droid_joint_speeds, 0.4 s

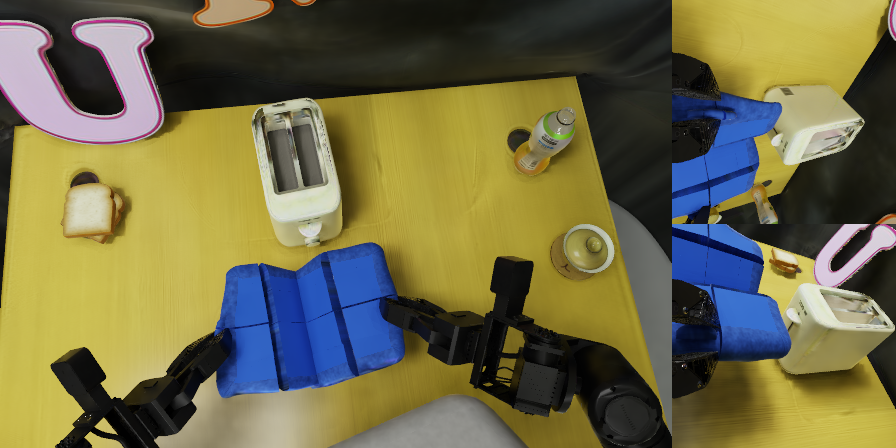R joints 24 -29 -1 -142 -96 52 -40, 309 -72 176, 51 56 -65, 8 -79 -61, 22. L joints 50 28 32 -148 94 49 18, 283 187 199, 65 -49 -58, -3 -78 63, 16. Camera 186 26 1018, 29 -3 -96, -11 -99 0

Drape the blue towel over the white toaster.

[-0.05, -0.28, -0.57, 0.12, -1.00, -0.01, 0.08, 1.00, -0.10, 0.10, 0.19, 0.13, 0.71, -0.05, -0.06, 1.00]
